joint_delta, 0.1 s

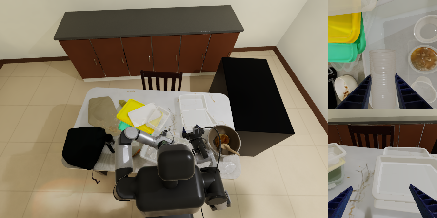R joints 11 -19 6 -136 -10 39 -80, 438 -210 173, 96 16 -25, 16 -99 -2, 103. L joints -98 29 -97 -112 64 94 8, 346 86 91, 45 32 -83, -40 -77 -51, 42. Camera -88 31 1330, 52 -4 -85, -7 -100 0

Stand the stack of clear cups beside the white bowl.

L468510503485528496496491
